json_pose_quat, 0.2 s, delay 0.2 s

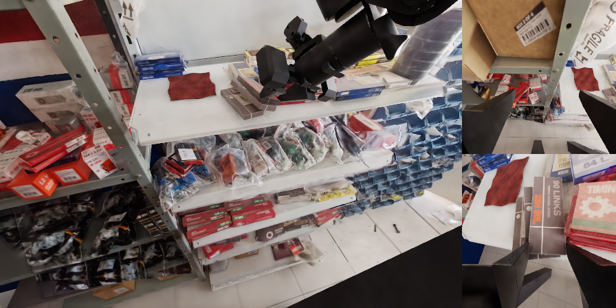R 378 -98 37, 54 40 -73, 16 -91 -38, 44. L 348 309 292, 77 -1 -63, 0 -100 1, 86. Camera 46 79 232, 68 -17 -71, -25 -97 0
{"right": {"position": [0.378, -0.098, 0.037], "rotation": [0.210, -0.931, -0.021, -0.297], "gripper": 0.044}, "left": {"position": [0.348, 0.309, 0.292], "rotation": [0.005, 0.904, 0.004, 0.427], "gripper": 0.086}}

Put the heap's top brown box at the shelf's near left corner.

{"right": {"position": [0.370, -0.089, 0.052], "rotation": [0.207, -0.932, -0.026, -0.295], "gripper": 0.000}}
